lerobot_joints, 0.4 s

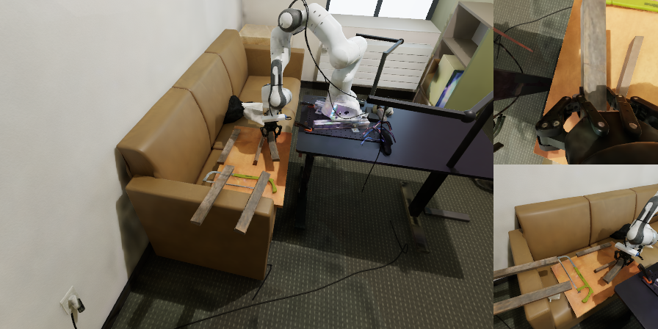R joints -26 60 17 -137 -5 180 60, 333 56 135, -18 32 -93, 95 31 -8, 46. Camera 151 1418 1197, 18 -71 -68, -97 -25 0
{"j1.pos": -26.2, "j2.pos": 60.0, "j3.pos": 17.2, "j4.pos": -137.0, "j5.pos": -4.5, "j6.pos": 180.2, "j7.pos": 60.2, "grip.pos": 51}

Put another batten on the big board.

{"j1.pos": -20.0, "j2.pos": 57.0, "j3.pos": 16.0, "j4.pos": -126.7, "j5.pos": -11.6, "j6.pos": 161.2, "j7.pos": 52.5, "grip.pos": 36}
